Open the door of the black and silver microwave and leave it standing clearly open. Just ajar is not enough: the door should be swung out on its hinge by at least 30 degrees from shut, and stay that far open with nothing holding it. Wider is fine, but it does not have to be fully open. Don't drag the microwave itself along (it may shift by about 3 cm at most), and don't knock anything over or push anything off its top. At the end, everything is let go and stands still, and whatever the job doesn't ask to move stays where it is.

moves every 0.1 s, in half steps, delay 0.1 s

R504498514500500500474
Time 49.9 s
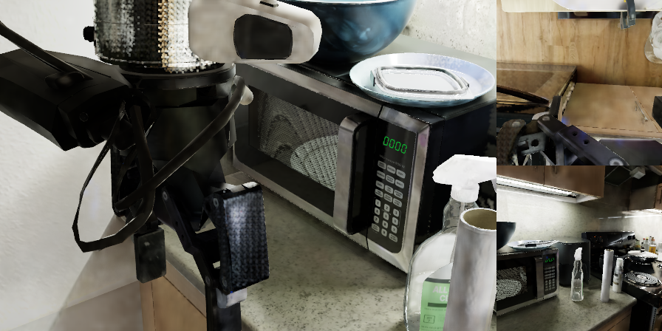C526 R490573341501599488440511580088e390509283

R508498528502500498474
R519494570504498496476
R529488608508498494487
R540484650510498494500
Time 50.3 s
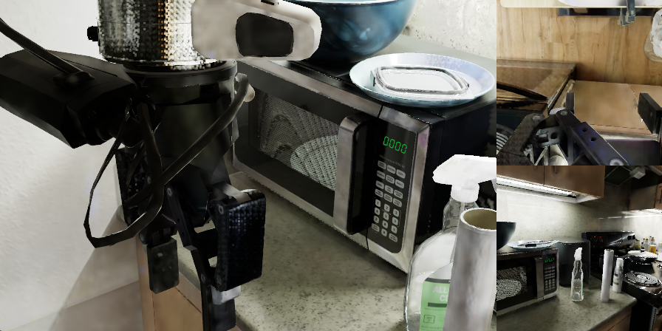C526 R491573345503599489439511579064e392508284

R550480675512500492500
R556482691512500494500
R560484697512500494500
R562486699512500494500
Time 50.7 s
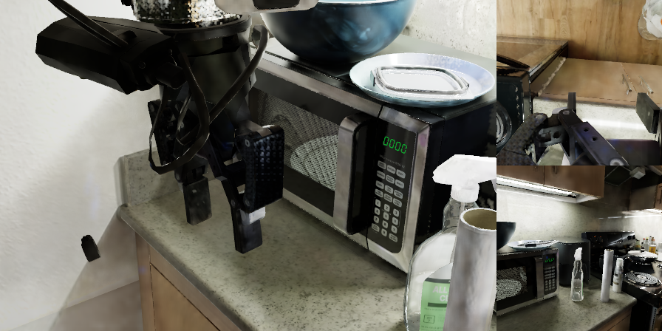C526 R497571368509599495438510578062e401501291

R564486701514500494500
R562488701514498492500
R562490701516498492500
R562492701518498492500
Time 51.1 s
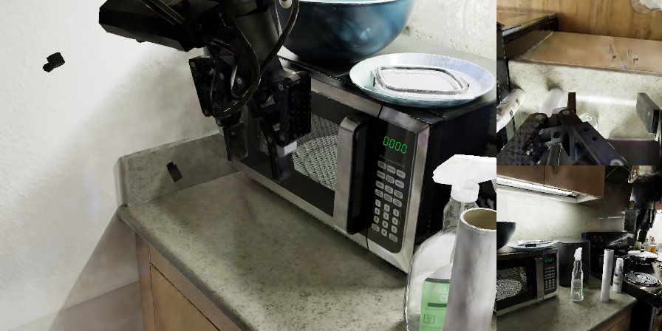C526 R505570395515599502437508577062e416495304

R566494701518498490500
R570498699518498488500
R574502697518498484500
R576508697520496482500
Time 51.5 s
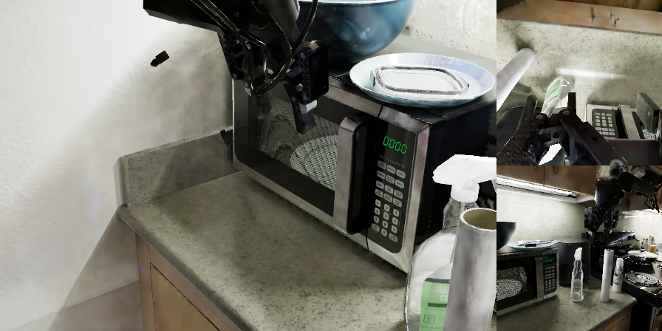C526 R513570423521597512435504576062e430494318

R578514697522496482500
R580524693526494478500
R584534691528494476500
R578544663528494476500
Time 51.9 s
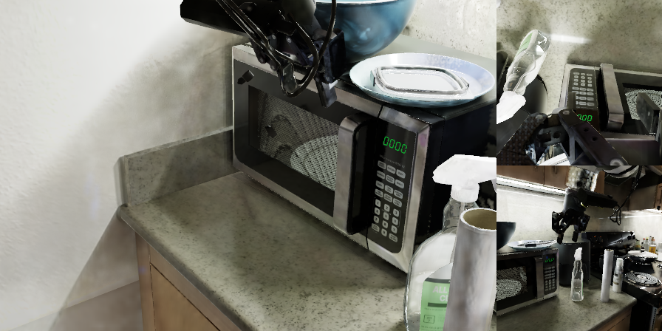C526 R522573450530592524433502574062e443497332

R570550637528494476500
R553540593524496482500
R541528560518498484500
R528508534512500490500
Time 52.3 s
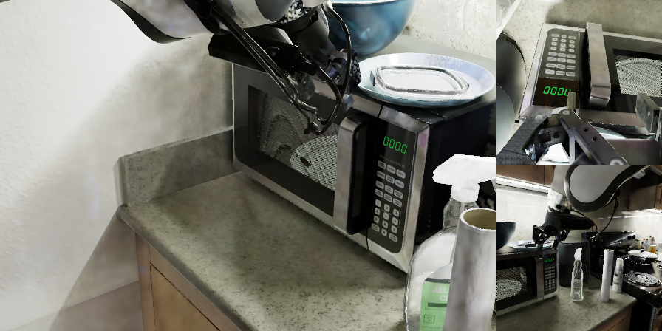C526 R531582469537585537430500571062e453503342

R518492518508500492500
R512484512504500494500
R510482508
R510484506
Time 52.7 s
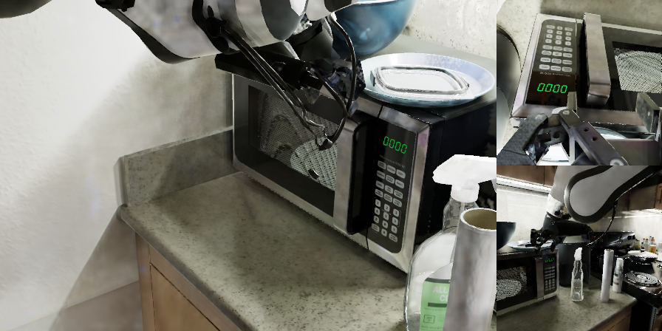C526 R532584471539583540429499571062e455505344

R510488504
R508490504
R506494502
hold
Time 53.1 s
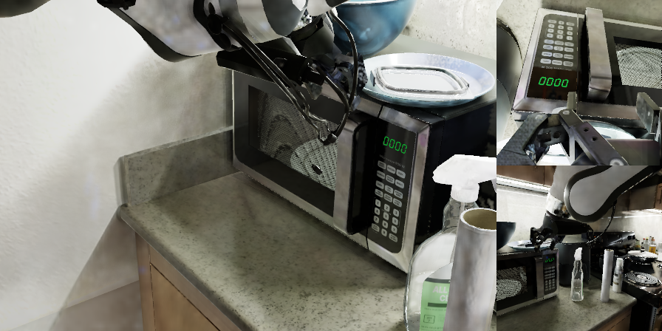C526 R533582472540582540429500571062e455505344

hold
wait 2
R502518504
R506534510
R514564518
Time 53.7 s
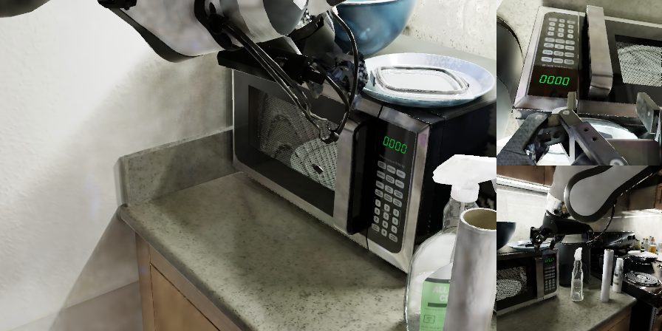C526 R534582472541582540430500571062e455505344

R520588526500502502500
R528602536
R534606542
R537592544
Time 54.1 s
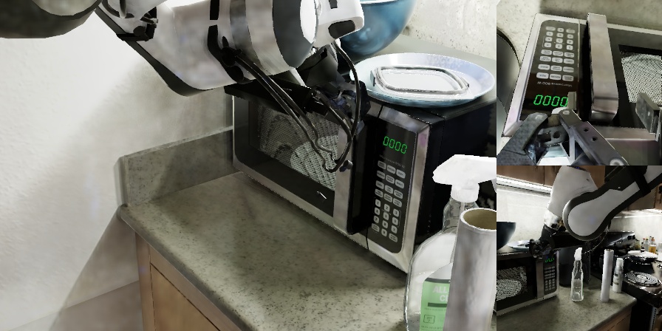C526 R536594474541582539430500571062e459509349

R534576542
R528550534
R522530528
R516512518
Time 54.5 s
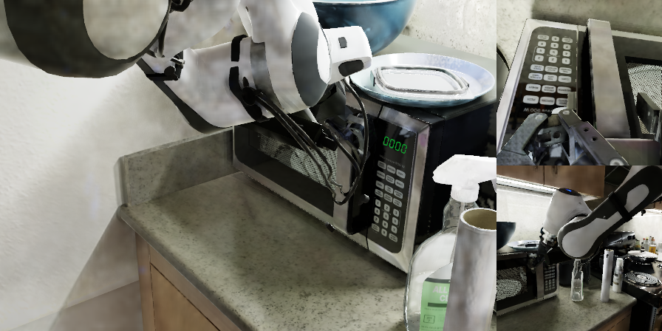C526 R540607479540583539430500571062e464516355

R510500512
R508496506
R506496502
R504498500
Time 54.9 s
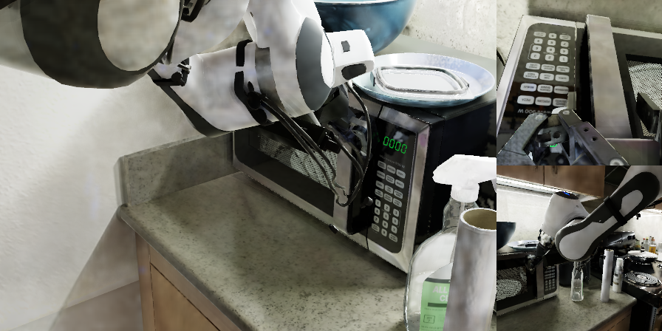C526 R541608481540582540430500571062e465518357

hold
hold
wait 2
R500502500500502500460
R500502498500502500460
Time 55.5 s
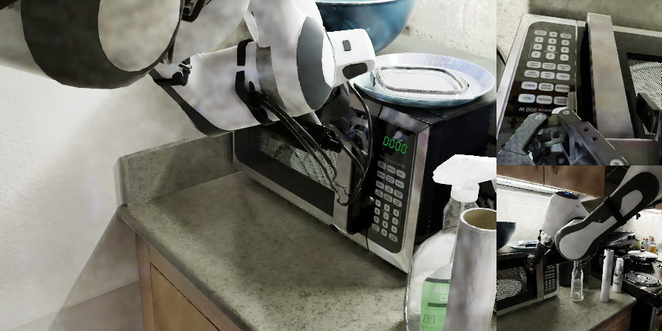C526 R541607481541582540430500572061e465518357

R498500498500500500460
R496500498500500500460
R496500498500500500462
R496500496500500500467
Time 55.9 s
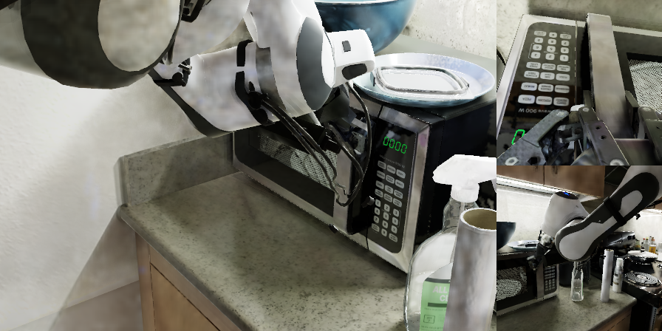C526 R541607481541582540431500572033e465518357

R490500492500500500467
R482500488500500500467
R462500478
R442500469
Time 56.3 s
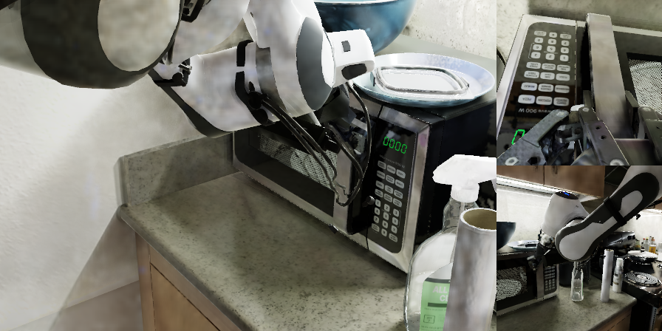C526 R541607481541582540431500572033e465518357

R405500455
R375500445
R349500442498494502490
R331500442498492502490
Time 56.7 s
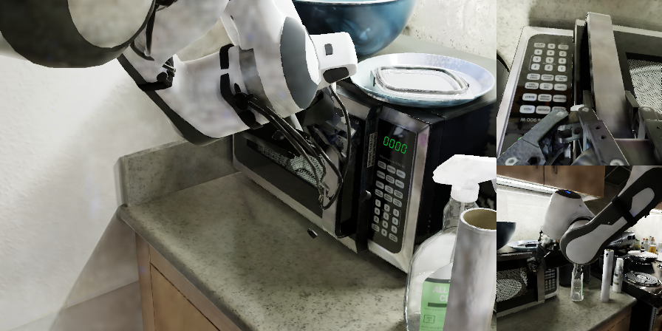C526 R535607477543582539434500575034e461514355

R323500450498490502490
R319500458500488502490
R318498470500488502490
R320498480502488502490
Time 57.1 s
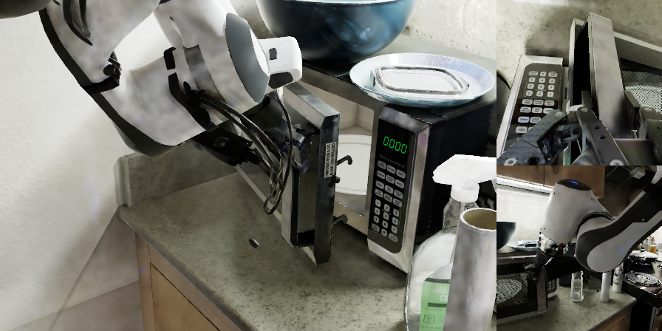C526 R517608471544582537434501575035e452507350

R320498494502488502490
R324498504502488502490
R342498512502490502490
R362496518502490502490
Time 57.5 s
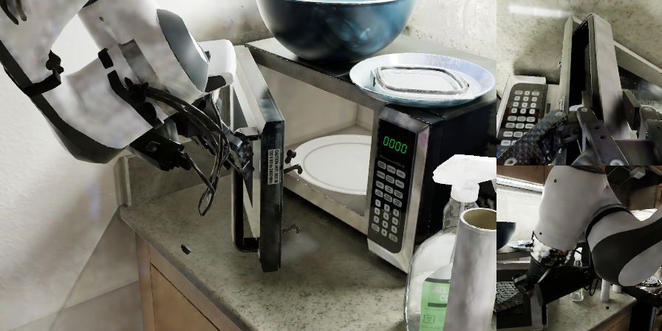C526 R496608469543582538434501575035e444503345

R396496519502490502490
R422496519502490502490
R450496517500490500490
R466496514500492500490
